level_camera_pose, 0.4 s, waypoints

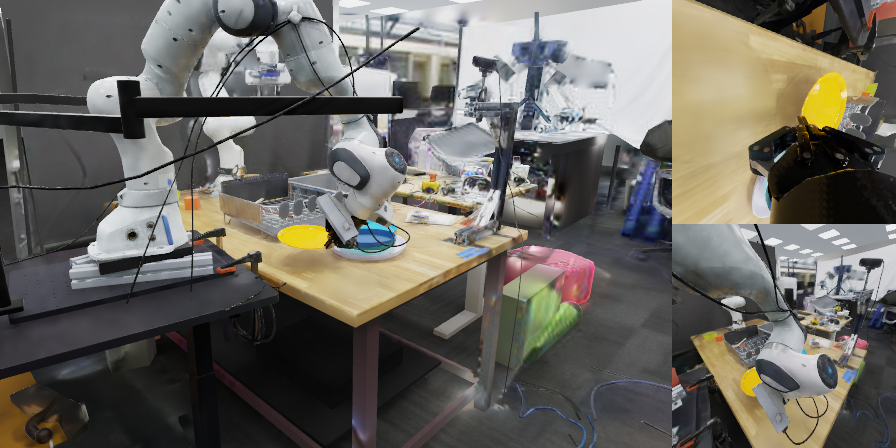R -19 404 1183, -46 75 48, -53 -66 53, 4. Camera 476, 0 28 96, 100 0 0
R495601546454575548447434553004

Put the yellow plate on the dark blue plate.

R493597545452573549448432552000
